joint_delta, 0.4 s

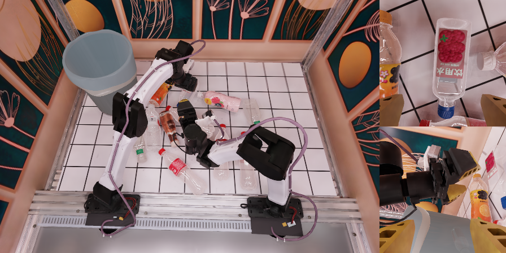R joints 62 111 49 61 50 80, 341 35 175, 98 17 -1, 2 -18 -98, 54. L joints -27 140 138 -68 -2 -7, 492 56 113, 32 -12 -94, -35 -93 0, 76. Camera -154 1 903, 48 2 -87, 3 -100 -1

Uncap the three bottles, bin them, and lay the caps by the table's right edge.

R500500500500500500501 L499495442576517516501
